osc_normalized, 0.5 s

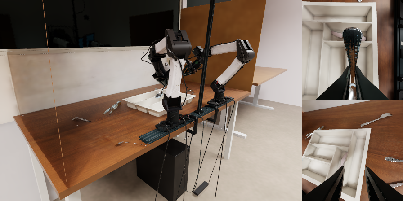R 266 -198 195, 62 40 -68, 26 -92 -30, 40. L 222 62 166, 5 -51 -86, -100 -9 0, 10. Camera -530 913 428, 69 -66 -31, -69 -72 0

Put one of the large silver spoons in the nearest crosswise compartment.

[-0.013, -0.226, -0.135, -0.083, 0.193, -0.529, 0.14, -0.044, 0.034, -0.172, 0.463, 0.063, -0.029, 1.00]
